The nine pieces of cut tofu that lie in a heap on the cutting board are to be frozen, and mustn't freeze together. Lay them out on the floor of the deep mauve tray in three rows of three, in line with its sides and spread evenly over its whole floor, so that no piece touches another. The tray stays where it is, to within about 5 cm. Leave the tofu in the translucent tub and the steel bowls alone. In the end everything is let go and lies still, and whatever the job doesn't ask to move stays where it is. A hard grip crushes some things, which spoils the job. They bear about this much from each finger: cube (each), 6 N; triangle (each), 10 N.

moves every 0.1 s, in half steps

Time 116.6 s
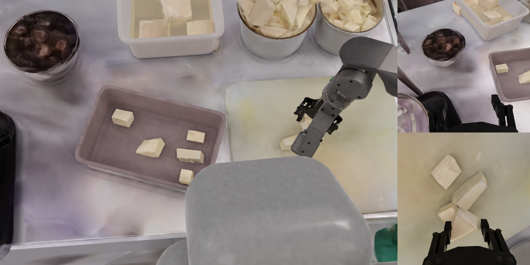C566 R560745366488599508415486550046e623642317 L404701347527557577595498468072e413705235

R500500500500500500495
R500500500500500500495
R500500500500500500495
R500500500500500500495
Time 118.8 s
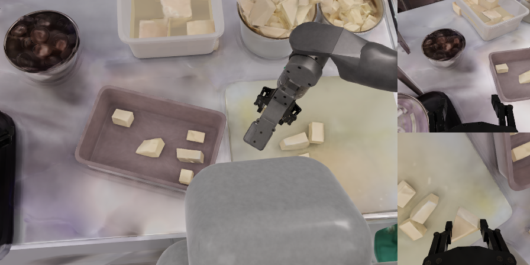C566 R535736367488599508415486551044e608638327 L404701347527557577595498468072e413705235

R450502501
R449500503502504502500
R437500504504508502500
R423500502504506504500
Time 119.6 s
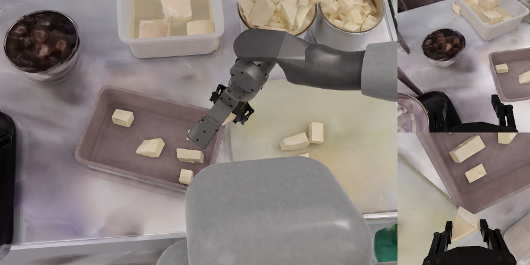C566 R511735369485598514421480558044e591641334 L404701347527557577595498468072e413705235

R450502501504506504500e471520511
R450502501506508505500e471524509
R436502502508514505500
R422500498507512507500
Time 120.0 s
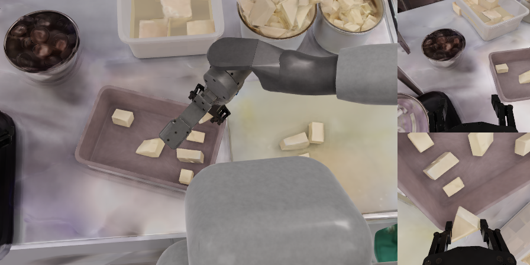C566 R499735370484596521427474563044e583644336 L404701347527557577595498468072e413705235

R448500499504508504500
R450502501504506504500
R435502504508510505500
R424502500508510505500
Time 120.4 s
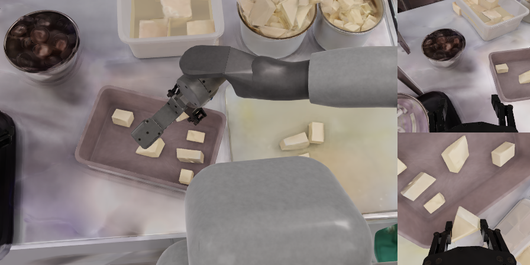C566 R488735371482595526433469567044e574647337 L404701347527557577595498468072e413705235

R448502499504506502500e460526502
R458522500502504502500e466540501
R454546497502506502500
R450552495502504502500
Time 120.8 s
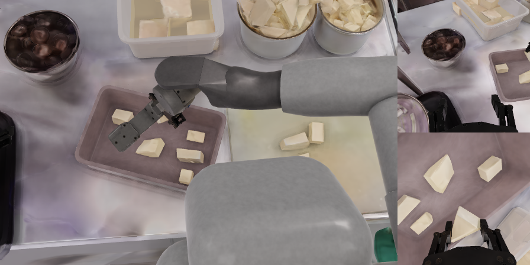C566 R478740371482594529436466569044e566654337 L404701347527557577595498468072e413705235

R472530497
R492530499
R496536502
R496540496e496538498
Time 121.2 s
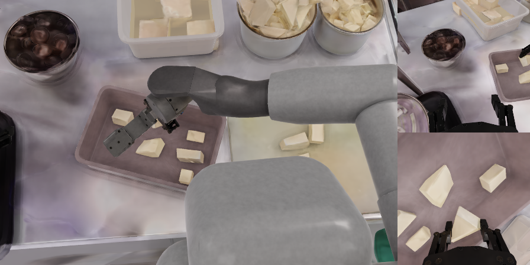C566 R476746371482594530436466569044e562659337 L404701347527557577595498468072e413705235

R496530496e498536496
R497522492
R498516498
R498514500
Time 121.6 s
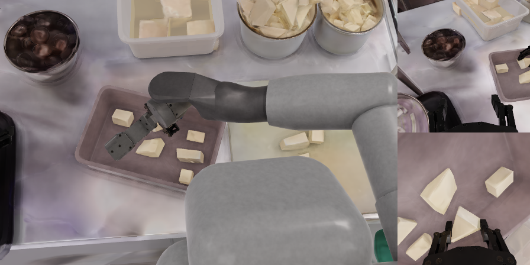C566 R476751371482594529436466569044e562663336 L404701347527557577595498468072e413705235

R496516498
R496516498
R498516498
R498514498e500522496
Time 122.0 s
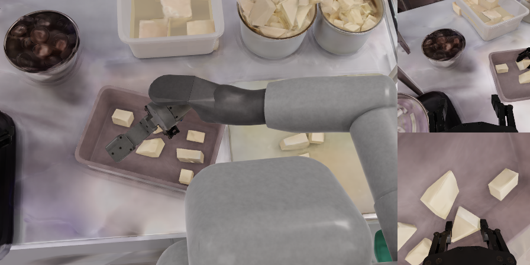C566 R475753371482594530436466569044e562665336 L404701347527557577595498468072e413705235

R498510498500500500514e502522496
R499508494498502502506
R500504500
hold
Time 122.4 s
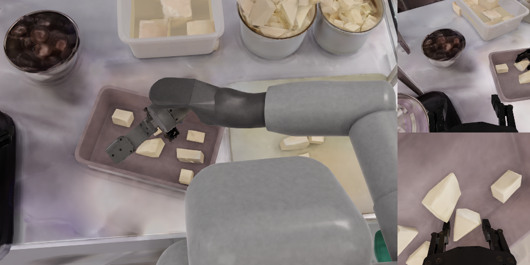C566 R475754371482594529437466569051e562667336 L404701347527557577595498468072e413705235

hold
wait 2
R498484500
R498468500
R502448500
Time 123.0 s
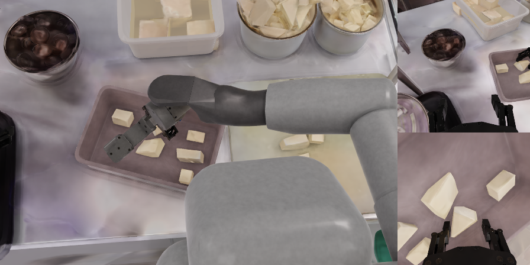C566 R475750370482594529437466569051e563665336 L404701347527557577595498468072e413705235

R508440503
R524426502498506500500
R542416500494512501500
R556438502492514501509e558474506
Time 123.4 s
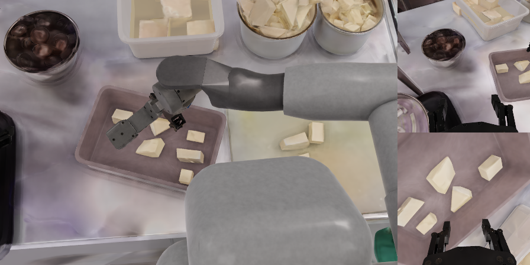C566 R481736370483595527441468574052e569658337 L404701347527557577595498468072e413705235

R566468501492514501509
R569486495492514503506
R571494493490516503500
R571500493490516503500
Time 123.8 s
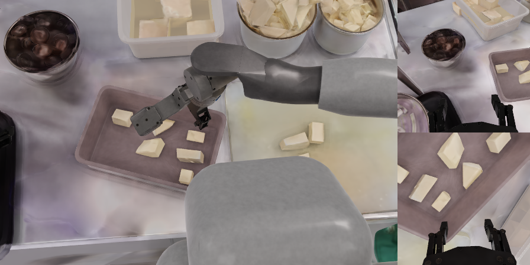C566 R495733369484596523450472582059e583657337 L404701347527557577595498468072e413705235

R573506493490516503500
R573506491490518503500
R573506493490518503500e564494484
R571504493489518505500e564492480
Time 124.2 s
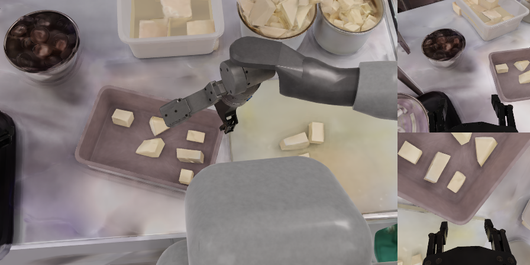C566 R510734368484597517461478590059e596658334 L404701347527557577595498468072e413705235

R575502497492518503500
R575504495489518505500
R573506493489520507500
R573506495489520507500
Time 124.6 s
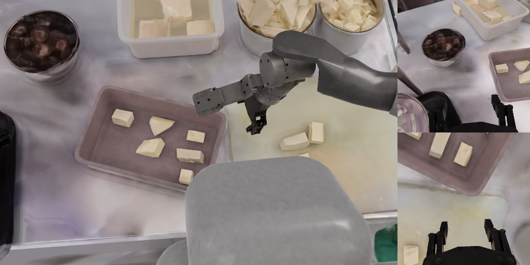C566 R525735367482598512475483595059e609658328 L404701347527557577595498468072e413705235

R571504493489520507500
R571504493491520507500
R571506493491520507500
R573506493491520507500
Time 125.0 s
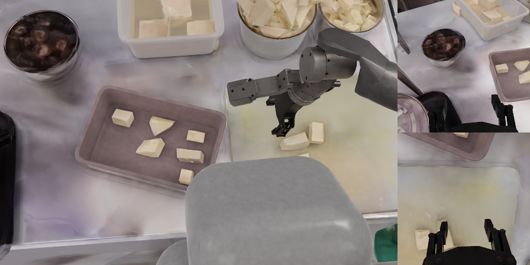C566 R540736366478597509490489599059e621660320 L404701347527557577595498468072e413705235

R573504495491518507500
R571504493491518507500
R569506493493520509500
R563506494493518507500
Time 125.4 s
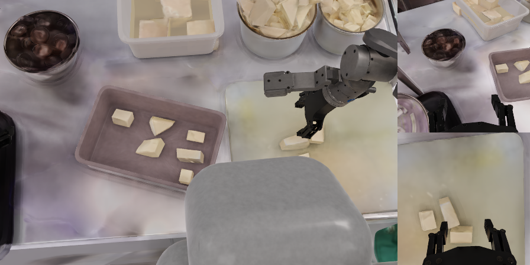C566 R554737365474596507504494600059e631660310 L404701347527557577595498468072e413705235

R539504496496510504500
R530502497495510506500
R533504495495512508500
R536506498497512506500
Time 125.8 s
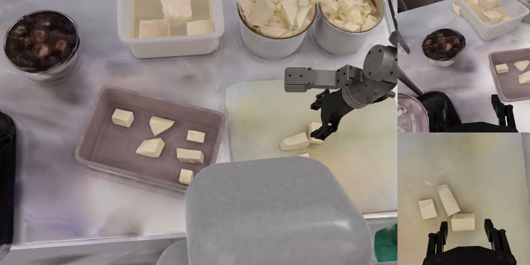C566 R561738364470595506512497599059e635660304 L404701347527557577595498468072e413705235

R526504497498510504500
R516502498498506502500
R508508499498506502500
R504512498498508504500
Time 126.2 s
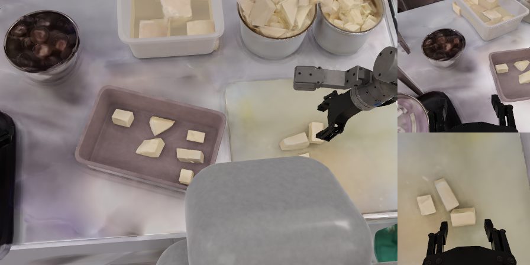C566 R563739364469595507517499598059e637661301 L404701347527557577595498468072e413705235

R504514498498508504500
R504514498498506504500
R504512498498506504500
R504512500498508504500
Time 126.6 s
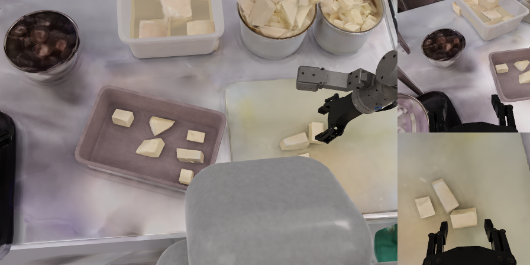C566 R564741364466594507522501598059e637662300 L404701347527557577595498468072e413705235

R502508500
R502504498
hold
hold
R500516498500498498500
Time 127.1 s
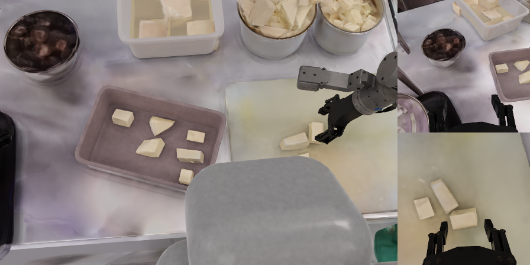C566 R564742364466594507523501597059e637662300 L404701347527557577595498468072e413705235

R498532496
R497536494
R498534496
R498528498
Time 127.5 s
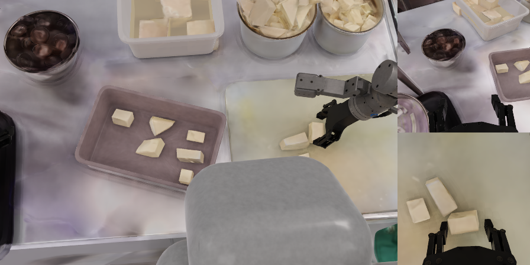C566 R564749364467594507523500597059e636664301 L404701347527557577595498468072e413705235

R498524496
R496512498500498500495
R496504498500498500495
R498502498500500500495
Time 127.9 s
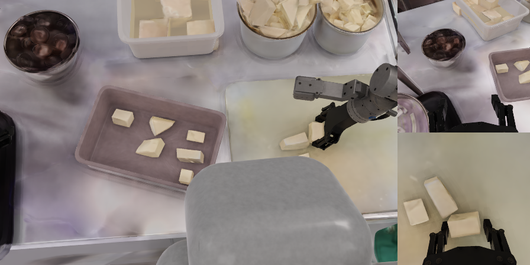C566 R564751364467594507523500597055e636665301 L404701347527557577595498468072e413705235

R498502498500500500495
R498502498500500500495
R498500498500500500495
R498500498500500500495
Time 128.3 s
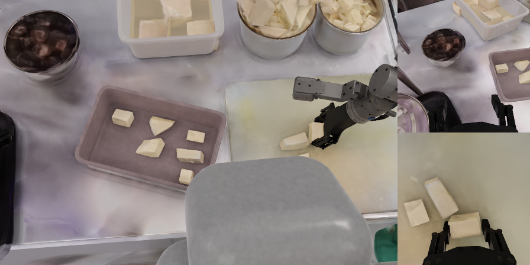C566 R564751364467594507523500597049e636665301 L404701347527557577595498468072e413705235

R500500500500500500495
R500500500500500500495
R500500500500500500495
R500500500500500500495
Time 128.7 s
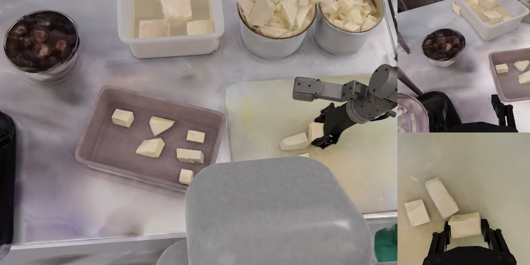C566 R564751364467594507523500597047e636665301 L404701347527557577595498468072e413705235

R500490500500500500509
R500480500
R502458502
R502442504
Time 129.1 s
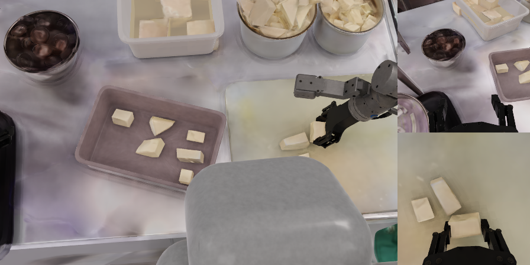C566 R564746363467594506523501597047e637663300 L404701347527557577595498468072e413705235

R499460508
R499484506
R500496502
hold
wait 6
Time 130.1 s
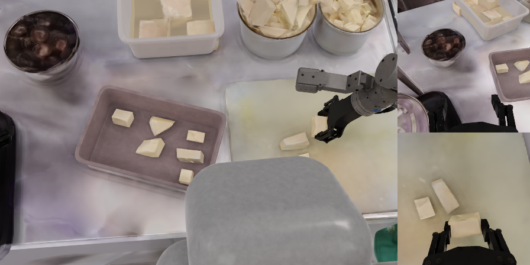C566 R564742364467594507523500597047e637662300 L404701347527557577595498468072e413705235

R498478498502484500500
R494458497504468500500
R468464499506466501500
R440478494506470499500
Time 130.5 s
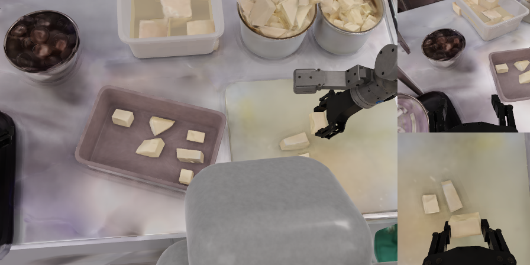C566 R560736363466594503503497600047e636660303 L404701347527557577595498468072e413705235

R447488489504478500500
R447494489504478502500
R437498488504474500500
R433498485502474500500
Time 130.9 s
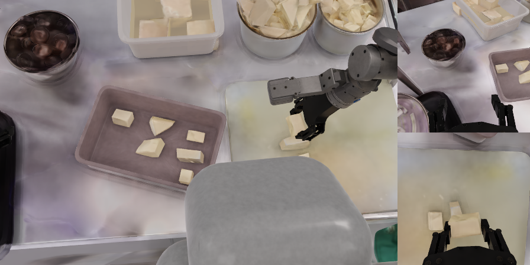C566 R548735361465594500486495599047e631660309 L404701347527557577595498468072e413705235

R433498485502476500500
R431500485504474500500
R435500485504474502500
R435500485502476502500
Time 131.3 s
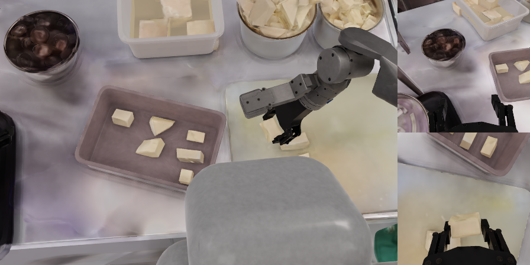C566 R535734358465594496469492595047e624661317 L404701347527557577595498468072e413705235

R431500487502474500500
R435500485502474500500
R435498485504476502500
R431500487504474502500
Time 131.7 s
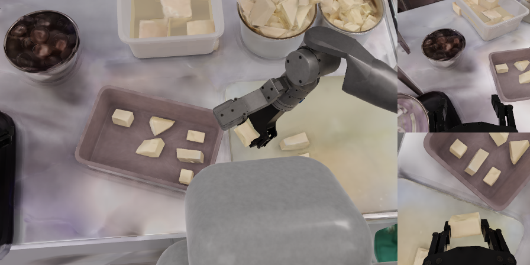C566 R521734355465593492452489587047e615661325 L404701347527557577595498468072e413705235

R435500487502476502500
R435500485502476500500e446484533
R431500485504474502500e440482532
R437498490504476502500
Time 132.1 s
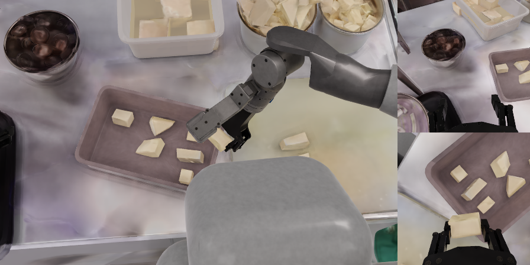C566 R507733352465593488438487577047e603660331 L404701347527557577595498468072e413705235

R437500490502476502500
R431500487502474502500
R435500485502476502500
R437500486504476502500
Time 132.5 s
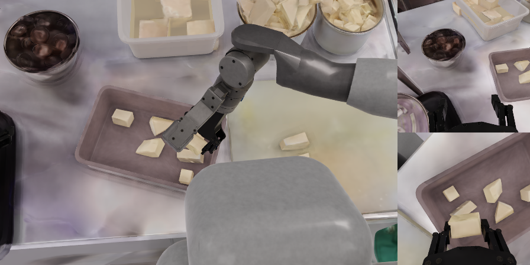C566 R494733350466593483425484565047e591659335 L404701347527557577595498468072e413705235

R433500487504474502500e428482515
R435500485502476502500e428480513
R439510492504476502500
R435520489502474502500
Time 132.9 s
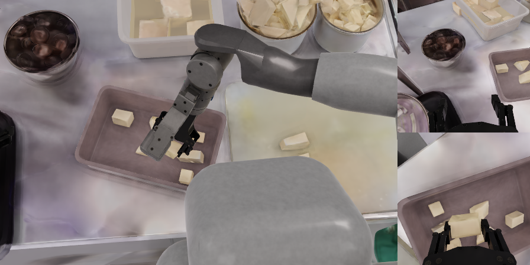C566 R481734348468592479415481549047e577658337 L404701347527557577595498468072e413705235

R441522486500476502500
R455540487500478502500
R467558491500480502500
R475556491500484502500e454520493
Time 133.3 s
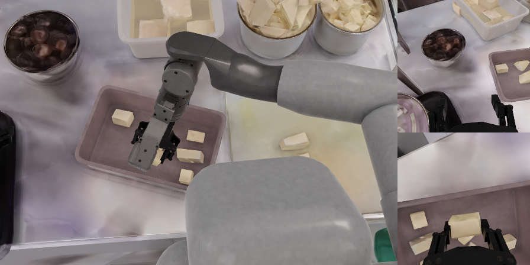C566 R472742346470592475409479535047e565662337 L404701347527557577595498468072e413705235

R485548492500492500500e470514495
R494542497
R496536496
R496530496
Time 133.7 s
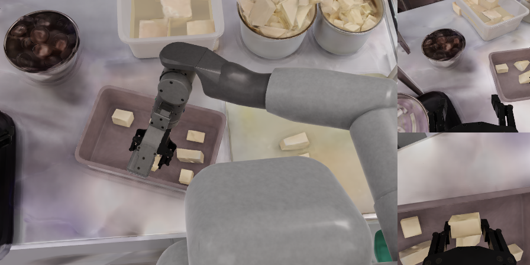C566 R470749346470592475408480533047e561665336 L404701347527557577595498468072e413705235

R496518496
R498516496
R498516496
R498518496
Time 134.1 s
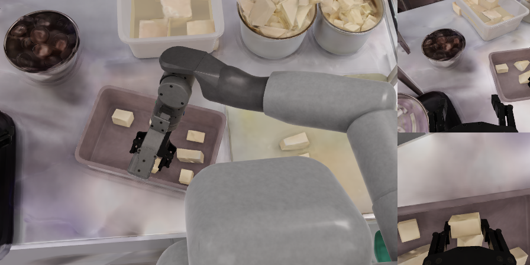C566 R470752346470592474408480533047e561666335 L404701347527557577595498468072e413705235

R498516496
R498516496
R498514496
R498510496500500502514
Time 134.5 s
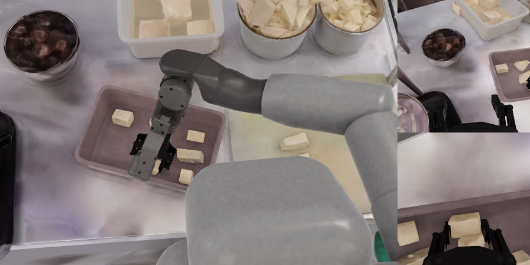C566 R470754346470592475408479533049e560668335 L404701347527557577595498468072e413705235

R498508496500500502507
R500506498
R500504498
hold
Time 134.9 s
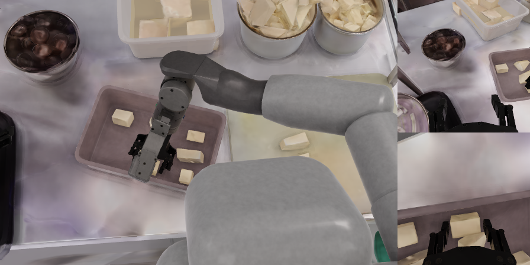C566 R470755345470592475408479533055e560668335 L404701347527557577595498468072e413705235

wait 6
R500484500
R500466500
R504444504
R507434507
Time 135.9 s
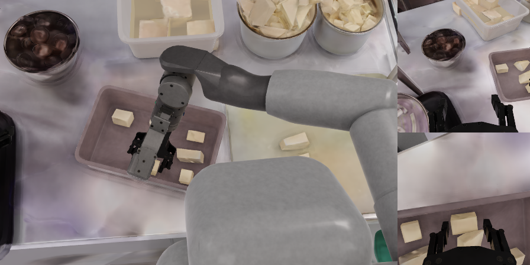C566 R470748344470592474408479533055e563664336 L404701347527557577595498468072e413705235

R529422507500500500500
R550414507500498498500
R563442510498496498495
R568472507498496500495
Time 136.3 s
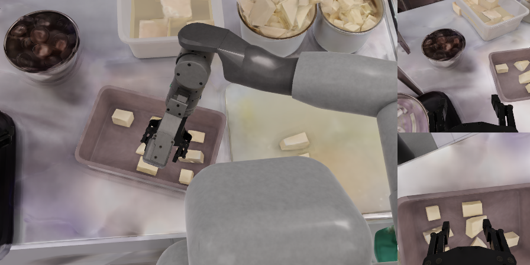C566 R481735345471592472407481531052e572657338 L404701347527557577595498468072e413705235

R574488505496496498495
R546492503498496498495e530470499
R544498502498496498495e524468498
R564502504498492496500
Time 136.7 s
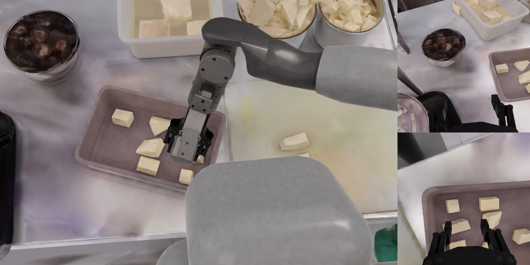C566 R492734345474591468406482528046e580653337 L404701347527557577595498468072e413705235

R578504508496494496500
R548502505
R548500505496496498500e519476496
R564500502494490495500e523470494
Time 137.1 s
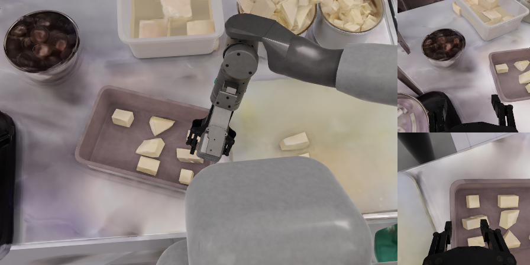C566 R504735345477590464404485524046e587651336 L404701347527557577595498468072e413705235

R579504512497492494500
R548502505496496496500
R548502503496496496500
R562502502494492495500e515472493
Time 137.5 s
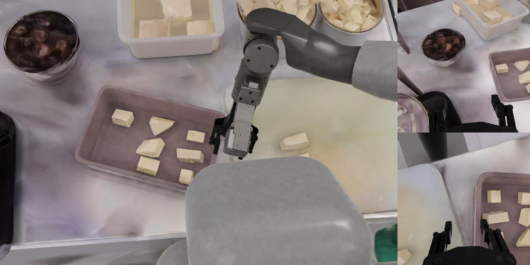C566 R515736345482589459402489519046e592649335 L404701347527557577595498468072e413705235

R576504506492492495500e517466492
R549500511498496496500
R549500509498496496500
R564500504496492496500
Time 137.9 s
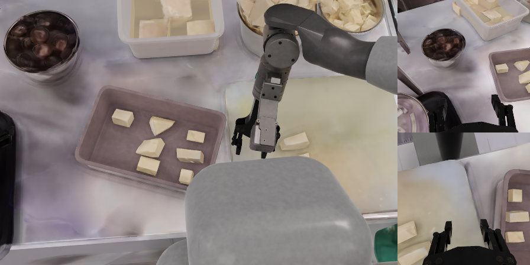C566 R527736345486588455401492514046e594645334 L404701347527557577595498468072e413705235

R576504506495492493500e515476491
R548502505496496496500e496468496
R549502509499496494500
R562502504496492496500
